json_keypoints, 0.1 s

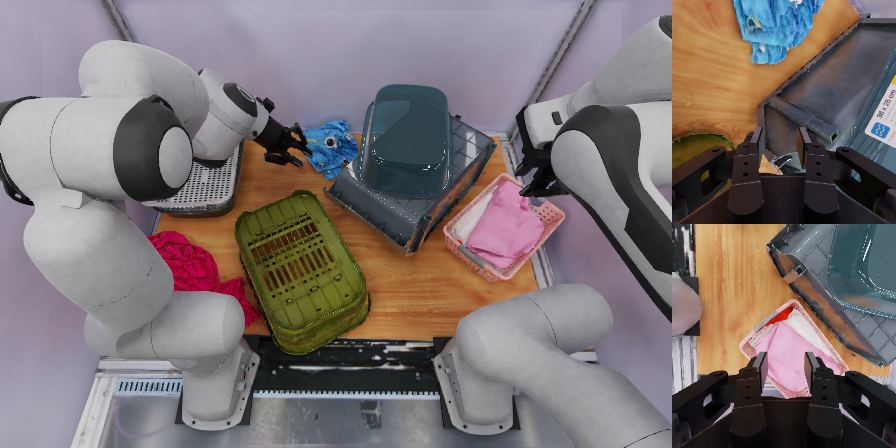R 256 -331 404, 17 6 -98, 98 7 17, 34. L 503 122 178, 1 -64 -77, 30 -73 61, 31. Camera -161 10 953, 50 2 -86, 1 -100 -1
{"right": {"points": [235.9, -337.5, 521.8, 229.2, -332.8, 399.1, 282.3, -328.9, 408.2]}, "left": {"points": [502.8, 199.1, 270.3, 511.1, 103.6, 193.7, 495.8, 140.6, 162.7]}}

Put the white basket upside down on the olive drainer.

{"right": {"points": [235.9, -337.5, 521.8, 229.2, -332.8, 399.0, 282.2, -328.9, 408.1]}, "left": {"points": [509.7, 198.6, 282.2, 514.1, 125.3, 183.9, 499.7, 169.6, 163.4]}}
